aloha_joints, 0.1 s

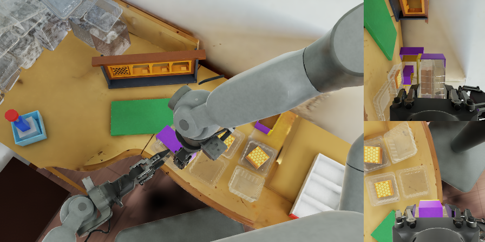R joints 63 74 -118 114 -21 29 -28, 356 -78 172, 1 1 -100, -53 85 0, 64. L joints 56 -49 13 -88 -105 30 29, 386 -16 149, 38 -92 0, 0 0 100, 49. Camera 115 8 1083, 36 -9 -93, -25 -97 0
[0.984, -0.864, 0.233, -1.529, -1.836, 0.529, 0.514, 0.54, 1.093, 1.284, -2.054, 1.990, -0.360, 0.505, -0.493, 0.71]

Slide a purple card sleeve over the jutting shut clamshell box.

[0.984, -0.864, 0.233, -1.529, -1.836, 0.529, 0.514, 0.47, 1.104, 1.280, -2.051, 1.993, -0.353, 0.514, -0.495, 0.71]
